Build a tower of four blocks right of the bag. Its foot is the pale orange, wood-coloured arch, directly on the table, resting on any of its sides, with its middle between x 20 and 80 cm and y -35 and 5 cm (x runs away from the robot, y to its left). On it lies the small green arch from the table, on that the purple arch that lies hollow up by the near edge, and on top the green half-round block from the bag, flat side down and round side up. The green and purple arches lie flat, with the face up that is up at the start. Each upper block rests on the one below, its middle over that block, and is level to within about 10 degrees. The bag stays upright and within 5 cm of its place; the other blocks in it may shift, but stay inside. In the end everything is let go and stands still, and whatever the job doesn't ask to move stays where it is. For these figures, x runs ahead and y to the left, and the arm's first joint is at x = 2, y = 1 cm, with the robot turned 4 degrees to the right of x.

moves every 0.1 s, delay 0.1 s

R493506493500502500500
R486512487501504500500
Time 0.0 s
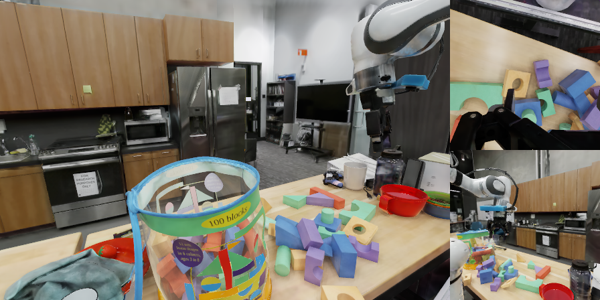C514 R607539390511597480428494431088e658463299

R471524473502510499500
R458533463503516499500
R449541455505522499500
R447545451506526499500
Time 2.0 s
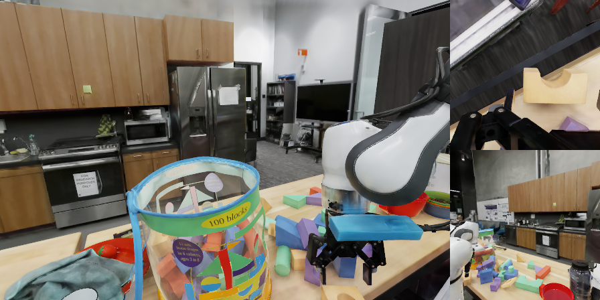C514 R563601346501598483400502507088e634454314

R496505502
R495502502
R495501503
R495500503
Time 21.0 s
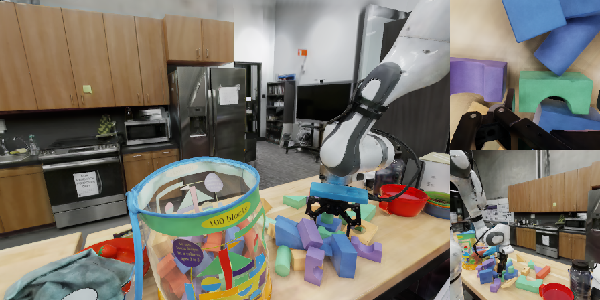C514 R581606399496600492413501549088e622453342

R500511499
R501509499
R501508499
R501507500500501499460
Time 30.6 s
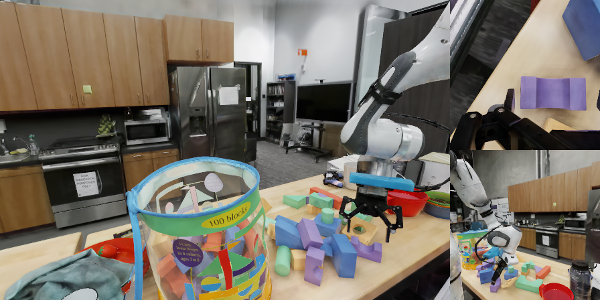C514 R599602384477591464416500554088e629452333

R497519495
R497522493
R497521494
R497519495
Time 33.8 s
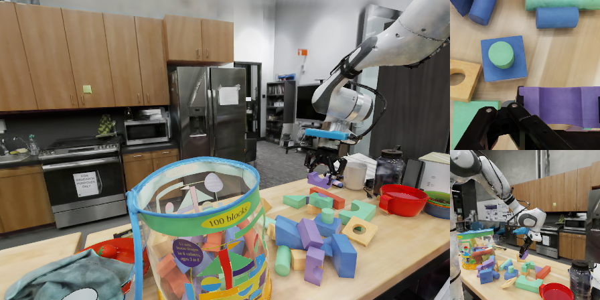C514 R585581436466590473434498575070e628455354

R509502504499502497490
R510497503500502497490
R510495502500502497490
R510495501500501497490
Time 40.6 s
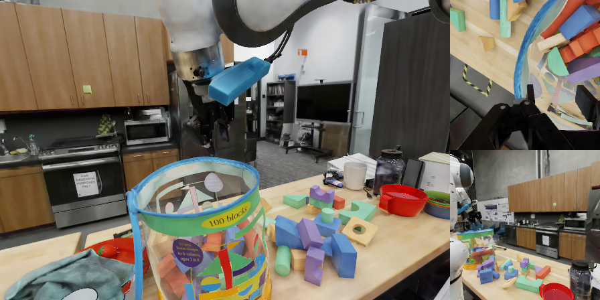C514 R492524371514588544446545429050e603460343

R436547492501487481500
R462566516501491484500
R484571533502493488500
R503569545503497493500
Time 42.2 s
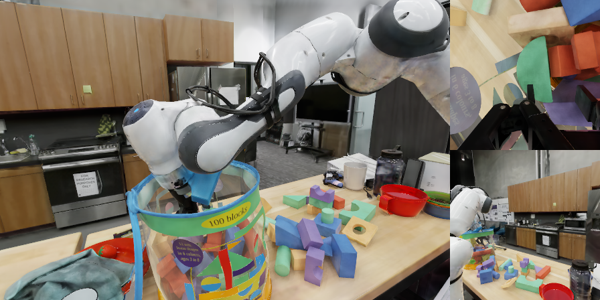C514 R485578388526586543468550419050e581480365

R503488508507501502500
R503489506506500502500
R502492504505500501500
R502495502
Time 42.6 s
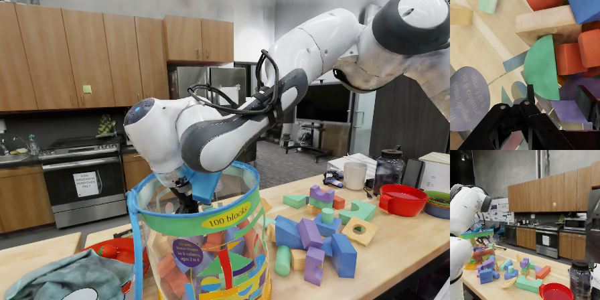C514 R485576390525584547467553422050e582479364

hold
hold
R499503500
R499503500
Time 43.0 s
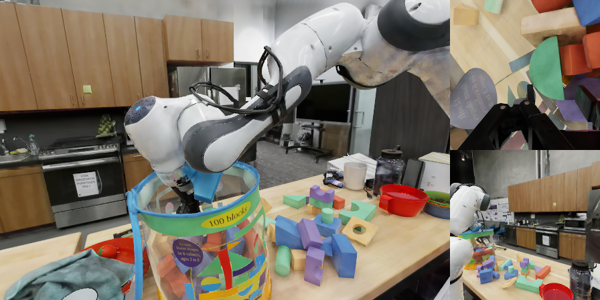C514 R486575390525583549467555423050e582478363

R498502499
R498502499
R498502499
R498502499
R498502499
R498502499
R499508504499498500500
R501514509499496500500
R503519513499496500500
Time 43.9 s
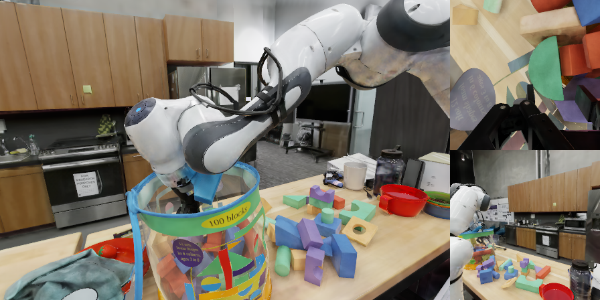C514 R485576390524584549467555423050e582478363

R506522516499496499500
R507521515499497499500
R507518514
R506512509
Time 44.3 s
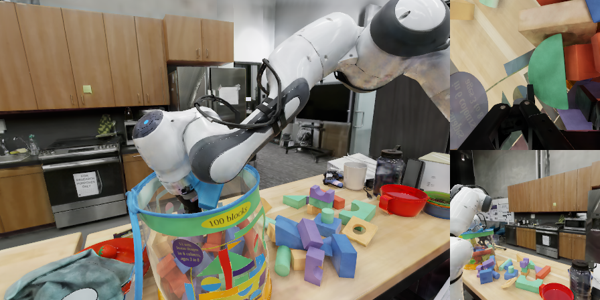C514 R486583394523584550469555422050e582479365

R505506506
R503502503
R503500503
R503500503499499500460
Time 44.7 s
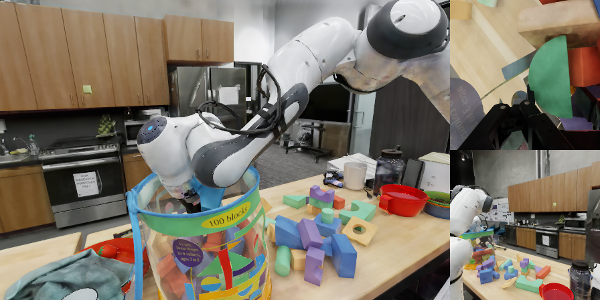C514 R487585395523584550469555422050e582480366

R503500503499499500460
R503500502500499500460
R503500500500499500463
R503500499500500499468
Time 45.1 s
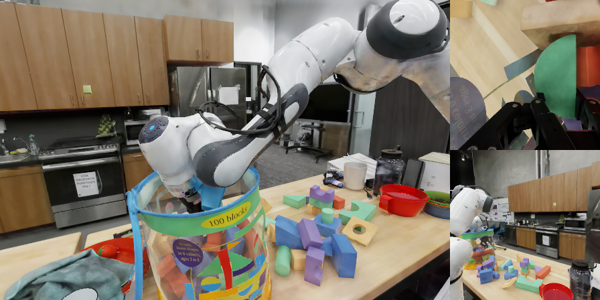C514 R487585396522584550469554422032e582480366

R503500499500500499468
R504490495500500499468
R505481492
R500461480
R495442470
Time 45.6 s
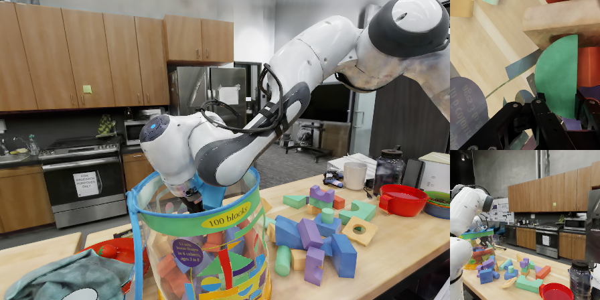C514 R487582395521584550470554421031e583478365

R489427459
R484418454
R479415452
R477417451499502498490
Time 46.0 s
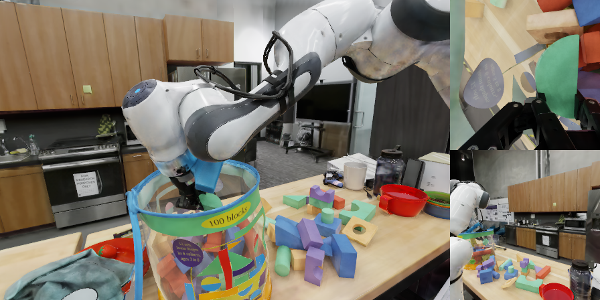C514 R483561383520583552471555422031e585474359

R480418456496504499490e485502470
R483419461494506500490e483505472
R496426484493508500490
R508433505492508501490
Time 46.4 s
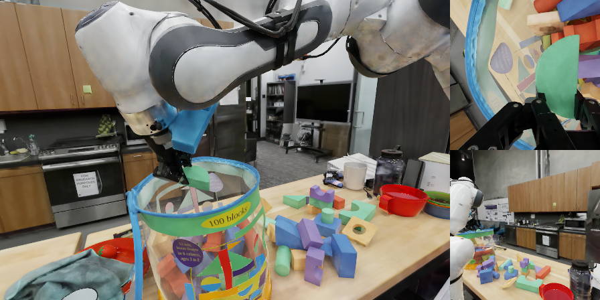C514 R478538372520584550468554422031e584471352

R524452533491509501490
R537468553490510502490
R547485567490511502490
R551497572490512503490
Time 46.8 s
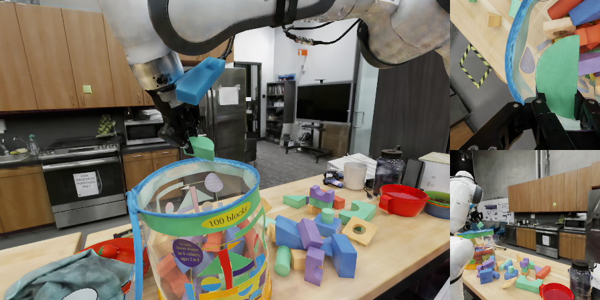C514 R486526385522588541460547421030e590467353

R552504571490512504490
R551507568491512504490
R550507566491512505490
R549506565491512505490
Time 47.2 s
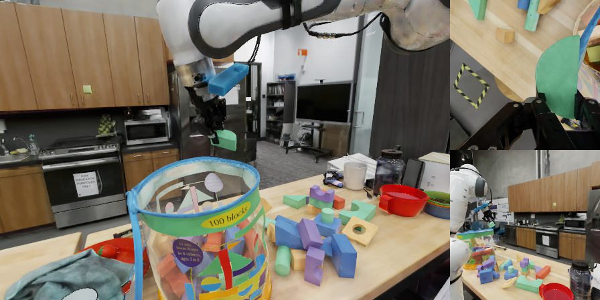C514 R502528409524592530448538423030e601463357

R548505564490513505490
R547505564490513505490
R544504565489513505490
R542505565489513505490
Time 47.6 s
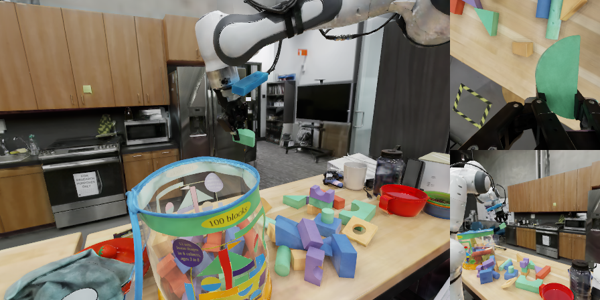C514 R519531430525595518437530429030e607461361

R539504565488513505490e501512528
R535504567488513505490e496519536
R531506569488513505490
R530508569487513504490
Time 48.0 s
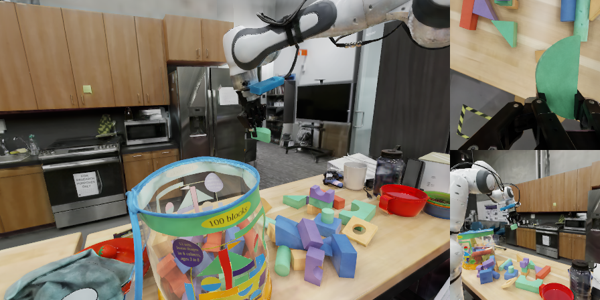C514 R536533452524597508427523436030e610464368

R529515568486513503490
R528520568486513503490
R525532566486512503490
R523542563486512503490
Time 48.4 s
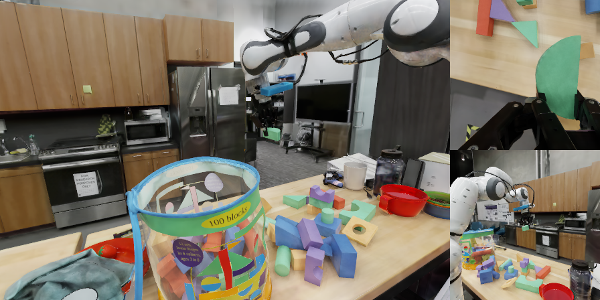C514 R550539472523597496418517445030e610474382

R518556555487511503490
R513566548488511502490
R506576536489510502490
R501581527491509502490
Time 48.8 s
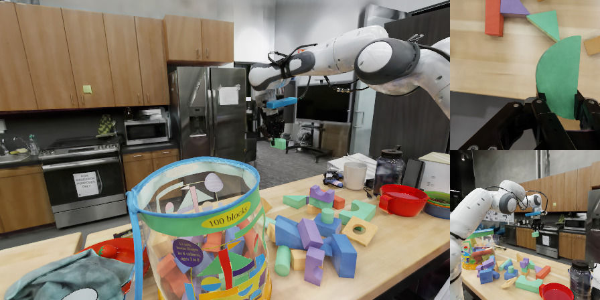C514 R560557488521596484413511453030e608490396

R496585516493507502490
R492586510495505501490
R489582506497504502490e488540512
R488579503499503501490
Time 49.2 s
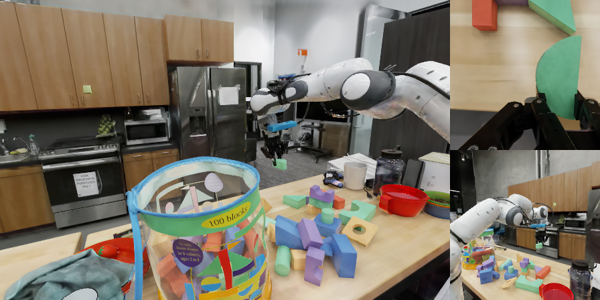C514 R562583492520595476411508456030e606504403

R489561501
R489545499
R489523498
R489509498
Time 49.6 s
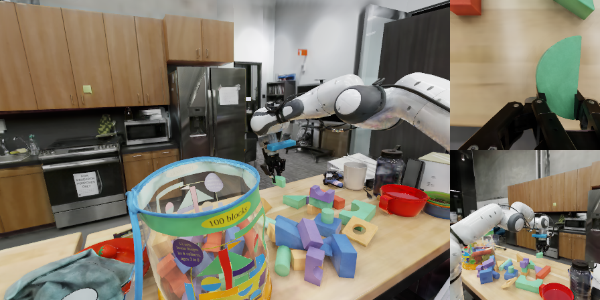C514 R562600492519595476410507456030e606510406

R490501498
R490500498
R490500498
R491500498
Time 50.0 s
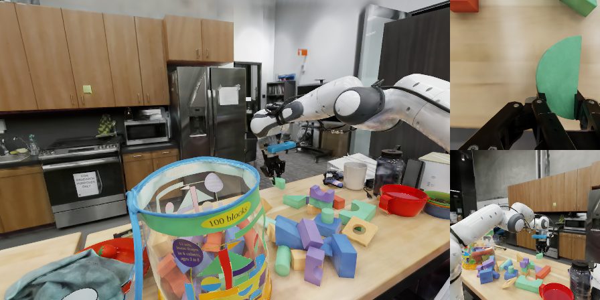C514 R562601492519595476410507456030e605511406

R492500498
R494499500
R497499501
hold
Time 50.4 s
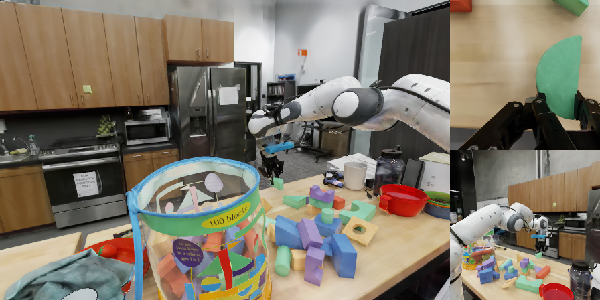C514 R559600492519595476410507457030e604511405

hold
hold
R500502499
R500502499
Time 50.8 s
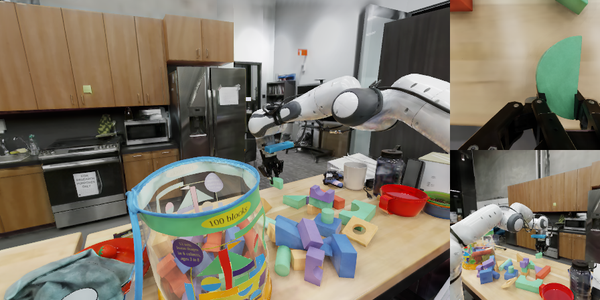C514 R560600492519595476410508457030e604511405

R500502499
hold
hold
hold
hold
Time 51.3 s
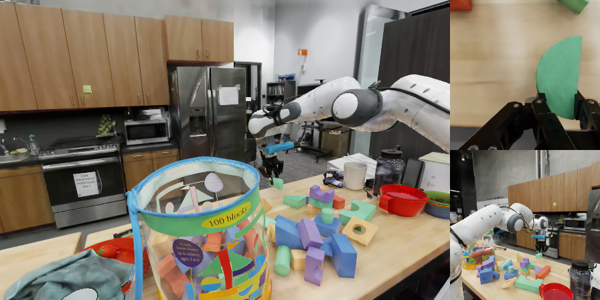C514 R560601492519595476410508457030e604512405

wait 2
R500507498500499502490
R500515498501498503490
R500522499501498504490
R501526499502498504490
R501523499501498503490
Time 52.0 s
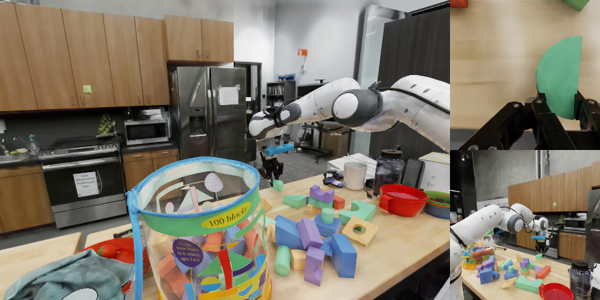C514 R559605492518596477410506457030e604512406

R501518499501498502490
R500511499501498502490
R500507500502498502490
R500504500502498502490
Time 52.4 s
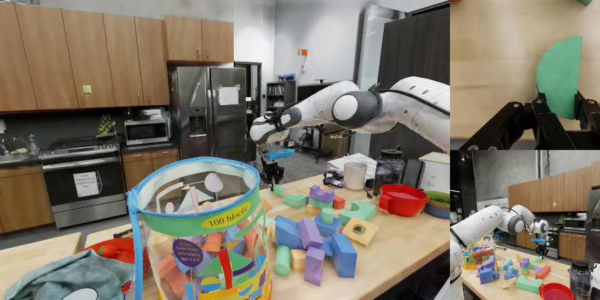C514 R560609492517596476410506457030e604513406

R500503500501498502490
R501503500501498502490
R501503500
R502503499
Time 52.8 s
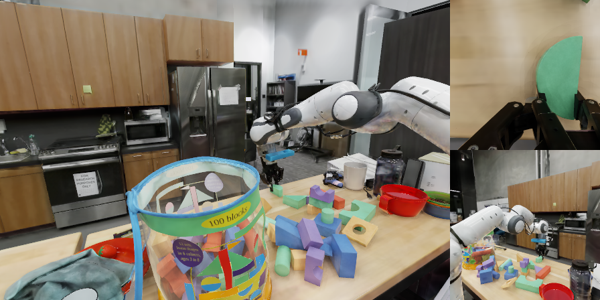C514 R559610493516596478410505457030e605513406

R503502497
R503500496500498499525
R503500496500498499525
R503500497500498499525
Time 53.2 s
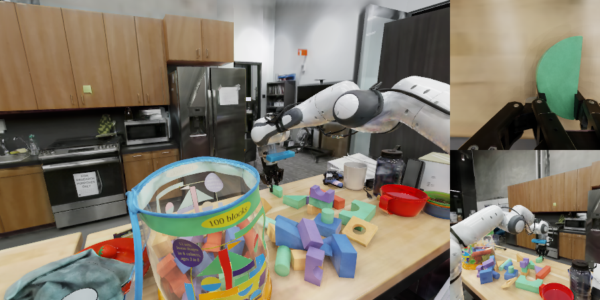C514 R559610492515596478410504457038e605513406

R503500498500499499517
R503493499500499499508
R502487501
R502474501
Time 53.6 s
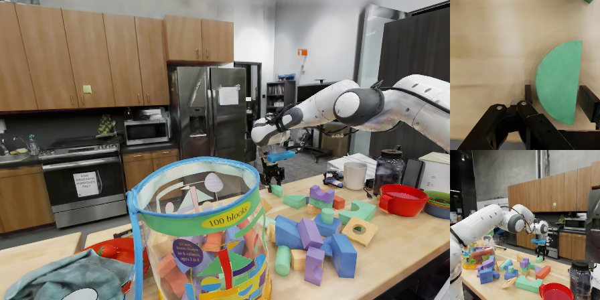C514 R559610492515596478410504456055e606511406

R502464500
R506462498499514503533
R509464497498528507534
R513473495495540511530
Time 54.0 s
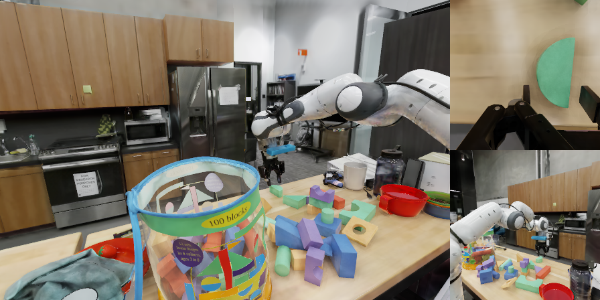C514 R560600493511597478407503463067e609506405

R516482497494546513521
R515490497491549513513
R513494496489549513500
R510496495486549512500
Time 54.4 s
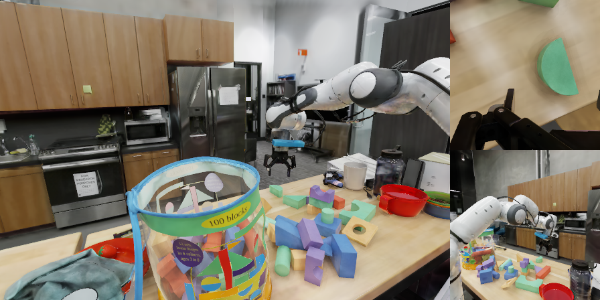C514 R566595494486595473401488508088e618499405

R508497496484548512500
R507496497480547511500
R507496498478546511500
R508497499475545511500
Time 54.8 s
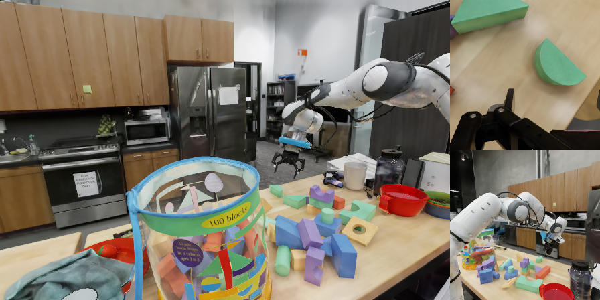C514 R571595493461587469418482554088e628496405

R508498500473544511500
R501505498472540511500e518507504
R494512496472536511500e514511506
R482519494480525507500
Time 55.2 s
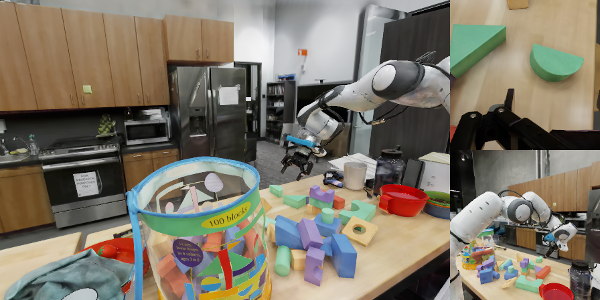C514 R575596492438573470449493586088e635496405

R473525493487514504500
R471523495493507501500
R471518497496504501500
R477510502498503501500
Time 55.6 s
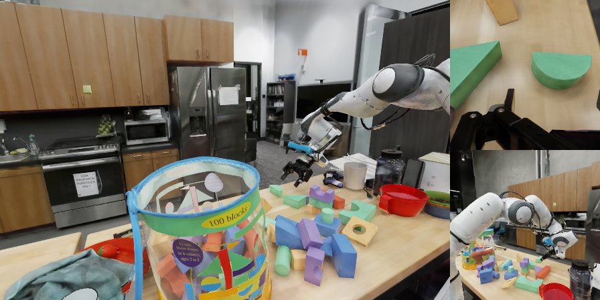C514 R571603488433568469458500591088e635497406

R483505505498503501500
R489501507498503501500
R491500508498503501500
R491500507498503501500
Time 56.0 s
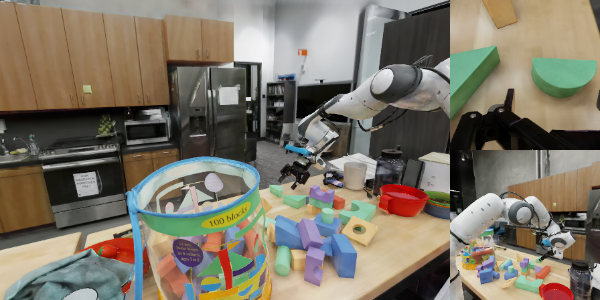C514 R569604487433568469458500591088e634498406

R491500507498502501500
R491501507
R492501507
R494502506
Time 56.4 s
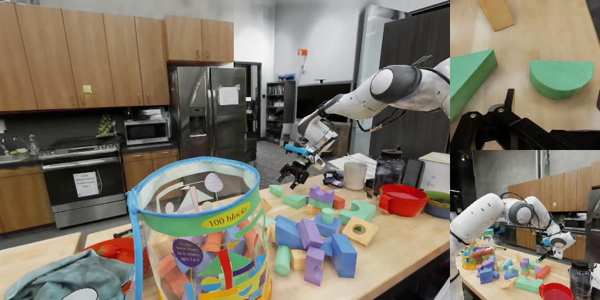C514 R567604488432567470460501592088e634498406

R497501504
R500500502
hold
R502498499
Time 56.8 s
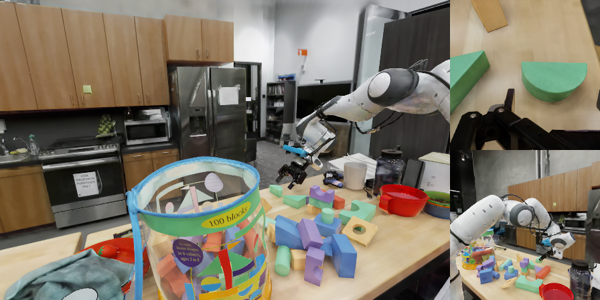C514 R566605490432567470461501592088e633500407

R502498497
R502498497
R502499497
R502499498
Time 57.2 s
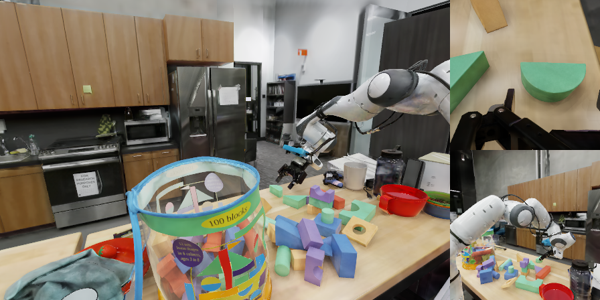C514 R566604490432567470460501592088e633500407

R502500498
R502500499
R502500499
R500499500501502500500
R498499502501503500500
R497499501501503500500
R497500501501503499500
R497501500
